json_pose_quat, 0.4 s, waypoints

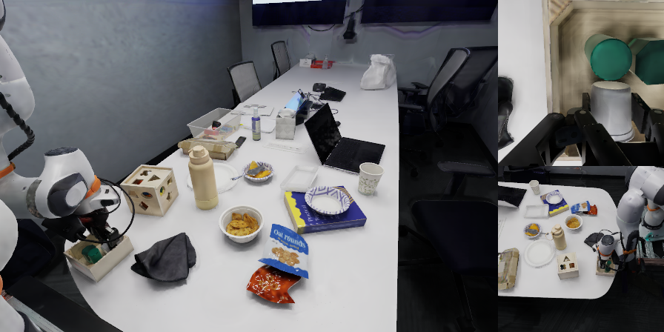R 312 239 38, -1 1 -100, 6 100 1, 42. Camera 27 -412 649, 76 37 -53, 41 -91 -4
{"arm": {"position": [0.312, 0.239, 0.038], "rotation": [0.004, -0.031, -1.000, -0.003], "gripper": 0.042}}

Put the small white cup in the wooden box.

{"arm": {"position": [0.311, 0.239, 0.039], "rotation": [0.001, -0.034, -0.999, -0.004], "gripper": 0.002}}
